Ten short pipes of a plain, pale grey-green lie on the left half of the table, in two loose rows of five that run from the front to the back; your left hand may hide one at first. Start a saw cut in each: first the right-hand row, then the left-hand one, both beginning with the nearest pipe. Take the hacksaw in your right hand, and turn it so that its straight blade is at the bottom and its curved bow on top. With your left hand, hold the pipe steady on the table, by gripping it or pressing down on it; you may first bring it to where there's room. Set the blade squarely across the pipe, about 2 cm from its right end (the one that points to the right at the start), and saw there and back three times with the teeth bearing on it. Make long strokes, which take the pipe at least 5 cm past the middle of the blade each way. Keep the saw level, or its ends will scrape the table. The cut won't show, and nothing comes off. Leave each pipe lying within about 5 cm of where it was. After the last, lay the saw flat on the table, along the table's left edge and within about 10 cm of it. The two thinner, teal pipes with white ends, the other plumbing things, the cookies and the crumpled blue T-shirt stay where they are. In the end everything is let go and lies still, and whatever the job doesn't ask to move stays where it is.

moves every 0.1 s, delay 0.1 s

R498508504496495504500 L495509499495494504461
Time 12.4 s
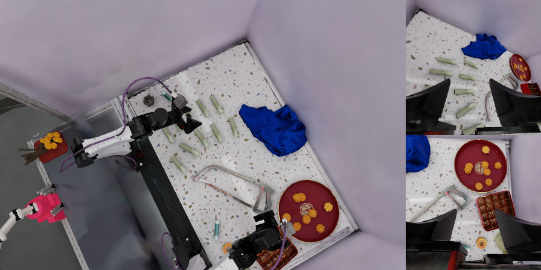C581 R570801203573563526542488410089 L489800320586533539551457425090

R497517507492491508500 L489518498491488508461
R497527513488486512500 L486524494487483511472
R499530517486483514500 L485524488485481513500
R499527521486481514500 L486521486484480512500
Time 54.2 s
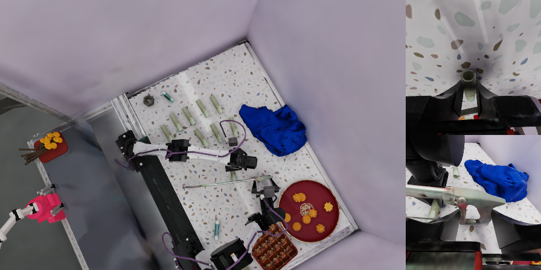C581 R566837254491515598598486512070 L533863265501600506599498514026

R499458508503498495490 L499484501
R499459508504498494490 L499483501
R498461508504498495490 L499483500
R498463507504498495490 L499483499
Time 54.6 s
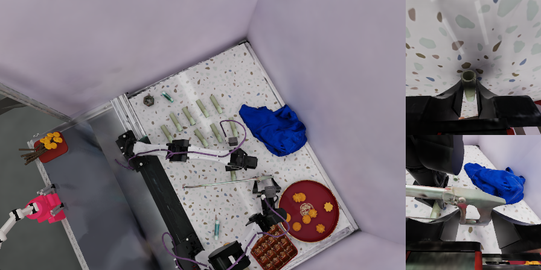C581 R567832254491515598598485511070 L533862266501600508599498514026

R498465507503498495490 L500483499497499499490
R498464507503498495490 L500482498497499499490
R498463507504498495490 L501482498497499498490
R497465507504498495490 L501483498497499498490
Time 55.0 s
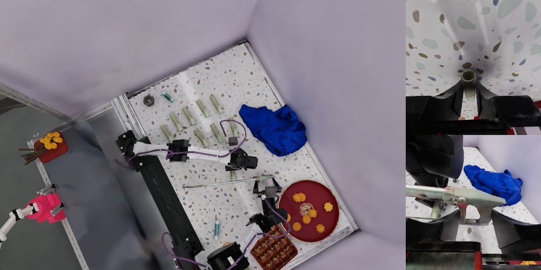C581 R567830254491515599598484511070 L533862266500600508599499514026

R497468507504498495490 L500486498497499498490
R497470506503498496490 L501486498497499498490
R497471507503498496490 L501486498497499498490
R497471507503498496490 L501486498497499498490
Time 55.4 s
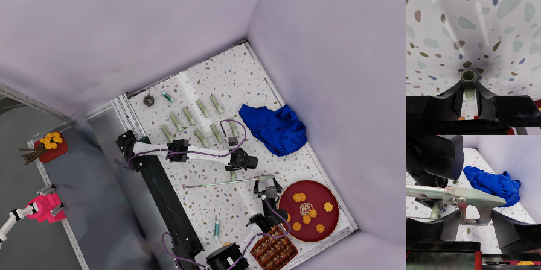C581 R567829255491514599598483511070 L533861266500600508599499514026

R497471507503498495490 L501486497497499498490
R497473506503498496490 L502487498497499498490
R497482504502499497490 L502487498497499498490
R499494501 L503487498497499497490
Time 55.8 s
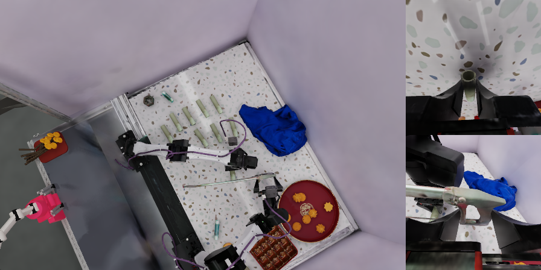C581 R567821256490512599597479512070 L532861266499600508599500514026

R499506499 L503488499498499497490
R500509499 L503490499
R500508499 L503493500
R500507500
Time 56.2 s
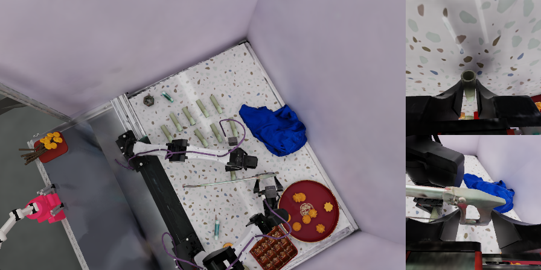C581 R566819256490511599597478512070 L533858265501600506599498514025

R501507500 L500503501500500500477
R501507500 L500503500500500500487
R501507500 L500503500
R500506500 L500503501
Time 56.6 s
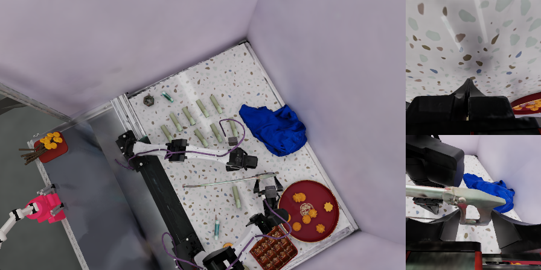C581 R566820256490512599597478512070 L533857265502600505599497515000

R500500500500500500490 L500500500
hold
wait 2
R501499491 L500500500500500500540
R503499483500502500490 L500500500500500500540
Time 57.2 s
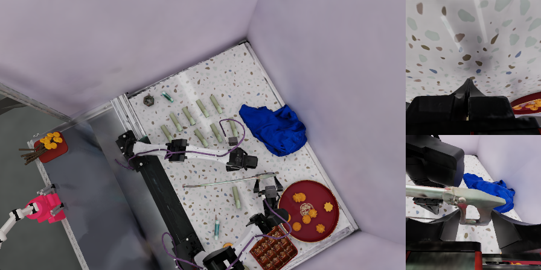C581 R566820256490512599597478512070 L533857265502600505599497515003

R505498470500504500490 L500500500500500500540
R506497458500505500490 L500500500500500500510
R507490451501505499490 L500500500500500500506
R506483450502505497490
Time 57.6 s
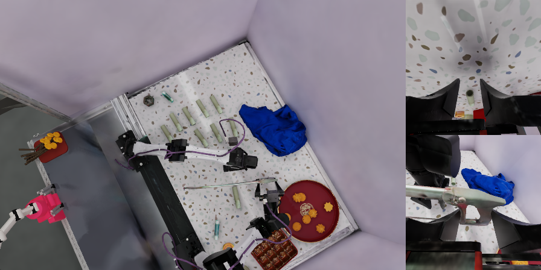C581 R569823249495514599598482507070 L533857265502600505599497515047

R503481453502504496490 L501494493498501497500
R499486454501503498490 L503487485495501495500
R498491455501502499490 L503480474493502492500
R499494455501503500490 L504474465491503490500
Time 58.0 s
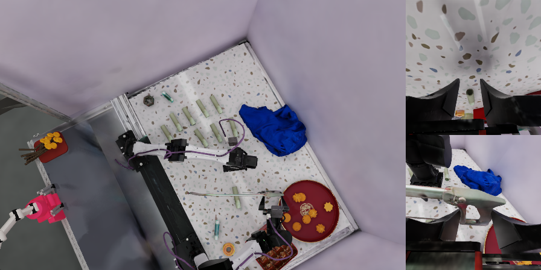C581 R574819235504512599598479498070 L533856264503600504599496515047

R499496457501503501490 L504480455490505489500
R498495460500502501490 L506488449490506489500
R494495474 L505498462493504492500
R493495478500499500490 L507505466494504494500
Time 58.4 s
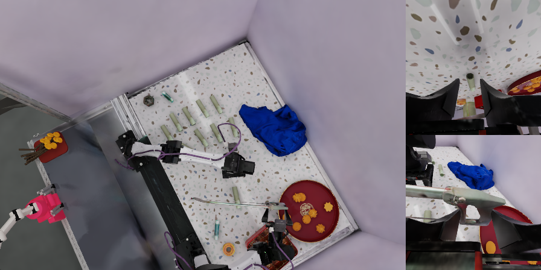C581 R578818222512512599597479491070 L533849254512599496599488512047

R492495481501499500490 L507507472495503495500
R492495483 L506505477495502495500
R493494482501499500490 L504507476496502496500
R492496485501499501490 L501508476496503497500
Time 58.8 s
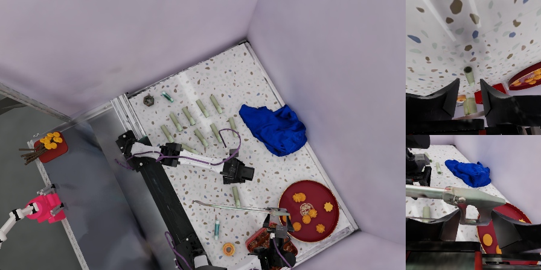C581 R579817216515512598597478488070 L535850247516598492598485510047

R491497487 L502504477496503496500
R490496490 L502504482497502497500
R490496491501498501490 L501503484497502497500
R491495493 L502501485497502497500
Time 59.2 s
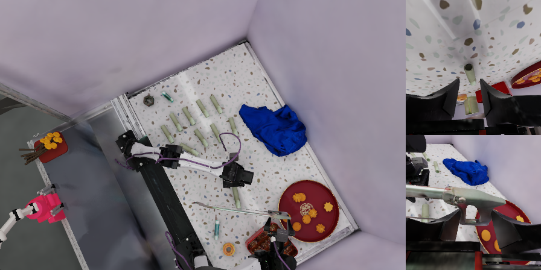C581 R580817213517513598597478486070 L535851243517598489598483509047

R491494492 L501502484497502497500
R491494493502498500490 L500502485498502498500
R491494494 L499503484498502498500
R490494496502497500490 L498504485498503498500
